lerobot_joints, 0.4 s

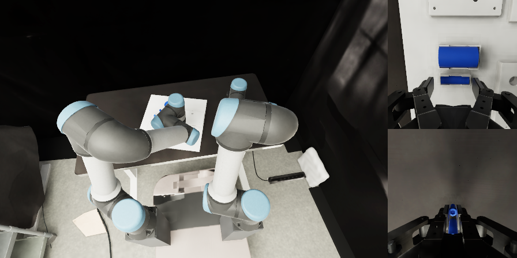R joints -196 -72 117 -134 -90 -4, 527 -264 53, -1 0 -100, -21 -98 0, 12. L joints -220 -73 120 -136 -90 -117, 463 44 48, 0 1 -100, 97 -22 -1, 58. Camera -170 -14 1076, 53 -2 -85, -7 -100 -2
{"right_j1.pos": -196.1, "right_j2.pos": -71.6, "right_j3.pos": 116.6, "right_j4.pos": -134.4, "right_j5.pos": -90.0, "right_j6.pos": -3.9, "right_grip.pos": 14, "left_j1.pos": -219.6, "left_j2.pos": -73.2, "left_j3.pos": 120.0, "left_j4.pos": -136.1, "left_j5.pos": -89.8, "left_j6.pos": -116.6, "left_grip.pos": 69}

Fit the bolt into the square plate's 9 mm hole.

{"right_j1.pos": -186.5, "right_j2.pos": -75.9, "right_j3.pos": 111.3, "right_j4.pos": -123.3, "right_j5.pos": -90.0, "right_j6.pos": -13.1, "right_grip.pos": 0, "left_j1.pos": -208.7, "left_j2.pos": -80.3, "left_j3.pos": 114.4, "left_j4.pos": -124.1, "left_j5.pos": -89.9, "left_j6.pos": -85.8, "left_grip.pos": 76}
